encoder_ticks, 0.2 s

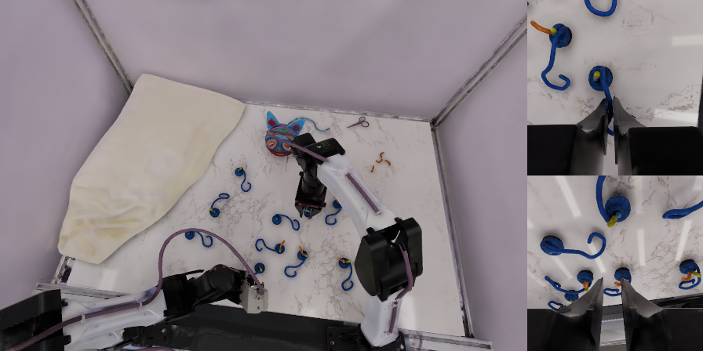R joints 24 120 103 -77 3 38, 322 -142 92, -4 -6 -100, -22 -97 6, 19. L joints -65 79 25 15 3 33, 146 8 39, 27 -73 -63, -92 -1 -38, 5. Camera 54 -30 864, 44 2 -90, 6 -100 1
2317,3414,3222,1169,2078,2478,19,1303,2947,2327,2224,2083,2426,5

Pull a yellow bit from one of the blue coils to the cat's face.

2376,3372,3170,1163,2049,2564,19,1303,2947,2327,2224,2083,2426,0
